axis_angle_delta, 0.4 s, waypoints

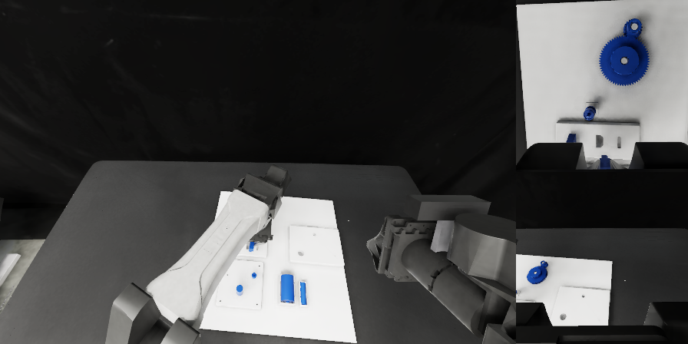R 328 -226 227, 80 -1 -60, -2 -100 -1, 31. L 406 14 60, 23 5 -97, -11 -99 -8, 9. Camera 187 33 632, 63 -6 -77, -5 -100 4

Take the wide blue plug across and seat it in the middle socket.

right position: 0.5 -1.4 0.0; rotation: -0.13 0.84 0.53 4.5; gripper: 3.0
left position: 1.1 0.6 -0.6; rotation: 0.60 -0.64 -0.48 2.2; gripper: 0.0
